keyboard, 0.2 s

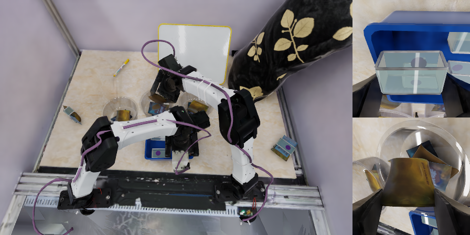R -76 743 522, -37 83 41, 85 48 -20, 68. L 22 793 319, 4 100 -7, -100 4 -2, 74. Camera 864, 0 87 49, 100 0 0

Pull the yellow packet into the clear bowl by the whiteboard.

R> x3 L> d1 f3 s4 x41
